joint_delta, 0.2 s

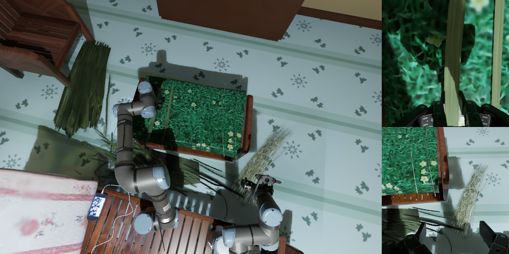R joints -72 -54 -112 -78 83 16, 372 -293 625, 46 1 -89, 1 -100 -1, 88. L joints -67 -121 -66 -84 90 17, 705 390 425, 0 0 -100, 10 -100 0, 26. Camera 238 12 1696, 30 8 -95, 24 -97 0

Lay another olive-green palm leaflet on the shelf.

L500503504496500500474
